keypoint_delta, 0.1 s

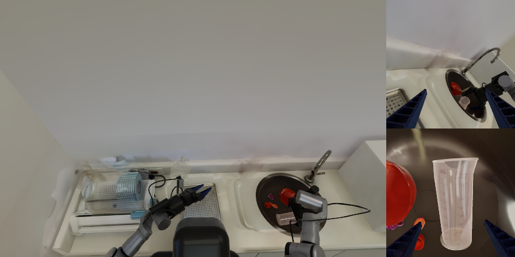R 550 1241 458, 11 98 15, 11 14 -98, 93. L 34 995 524, 81 2 58, 43 -70 -57, 89. Camera 1191, -2 72 69, 100 3 0

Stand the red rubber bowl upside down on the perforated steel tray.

R500505499506500490504498511 L500500500498503503502497498
